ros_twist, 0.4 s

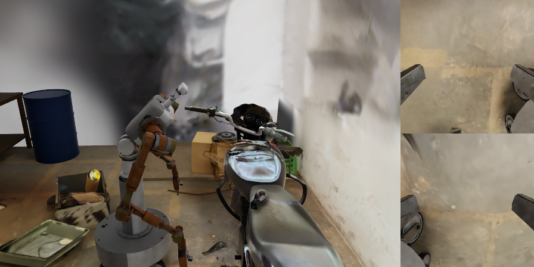R 380 -428 351, 11 0 -99, 2 -100 1, 84. L 319 455 359, 13 -1 -99, 0 -100 1, 84. Base. Camera 403 -1867 1741, 4 94 -34, 100 -5 0

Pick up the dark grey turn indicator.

right_twist: {linear: {x: 0.000, y: 0.000, z: 0.000}, angular: {x: 0.00, y: 0.00, z: 0.00}}
right_gripper: {position: 0.084}
left_twist: {linear: {x: 0.000, y: 0.000, z: 0.000}, angular: {x: 0.00, y: 0.00, z: 0.00}}
left_gripper: {position: 0.084}
cmd_vel: {linear: {x: 0.000, y: -0.015}, angular: {z: 0.095}}
